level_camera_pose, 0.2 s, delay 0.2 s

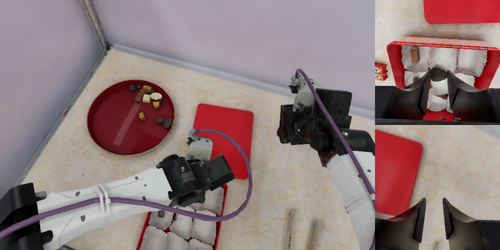R 277 614 301, -5 76 65, 100 0 8, 32. L 2 669 150, 6 92 39, 98 3 -21, 31. Camera 750, 0 89 46, 100 0 0
R569653325495576565600500508032 L501667288506592539598503479031

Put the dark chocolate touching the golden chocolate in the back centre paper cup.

L501674289509590542598500479000
